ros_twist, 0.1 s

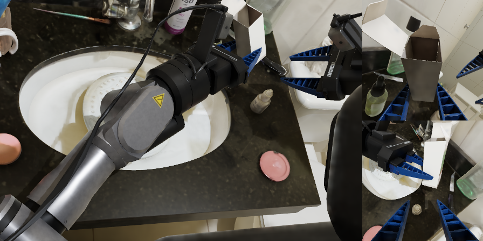R 426 -231 142, 45 55 -71, 85 -52 13, 48. L 491 -167 113, 55 -83 -7, -73 -52 44, 40. Camera 27 209 721, 43 -31 -85, -14 -95 27

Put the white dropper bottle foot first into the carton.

right_twist: {linear: {x: -0.053, y: -0.061, z: -0.062}, angular: {x: 0.28, y: 0.05, z: 0.09}}
right_gripper: {position: 0.048}
left_twist: {linear: {x: 0.000, y: 0.000, z: 0.000}, angular: {x: 0.00, y: 0.00, z: 0.00}}
left_gripper: {position: 0.035}
